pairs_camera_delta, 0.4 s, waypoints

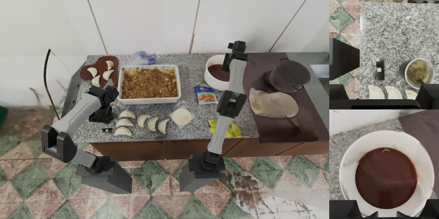R 386 -235 1081, 16 -12 98, 96 25 -12, 31. L -306 56 937, -39 41 82, -4 -90 44, 37. Camera 992, 2 -50 -87

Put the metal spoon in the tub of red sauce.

R: position x=+0 y=+0 z=+1 rotation rx=+0.0 ry=+0.3 rz=+0.3 grip=+1 | L: position x=+0 y=+0 z=+0 rotation rx=+0.1 ry=+0.0 rz=+0.0 grip=+3
